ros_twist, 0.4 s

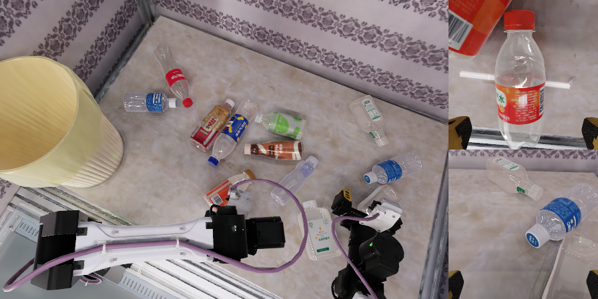R 387 -302 93, 93 -2 -37, -1 -100 3, 93. L 171 -8 96, 7 -2 -100, 15 -99 3, 83. Camera 161 6 773, 28 13 -95, 41 -91 0

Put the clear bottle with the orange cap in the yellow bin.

right_twist: {linear: {x: 0.000, y: 0.000, z: 0.000}, angular: {x: 0.00, y: 0.00, z: 0.00}}
right_gripper: {position: 0.093}
left_twist: {linear: {x: 0.001, y: 0.001, z: -0.001}, angular: {x: 0.01, y: 0.01, z: 0.00}}
left_gripper: {position: 0.082}
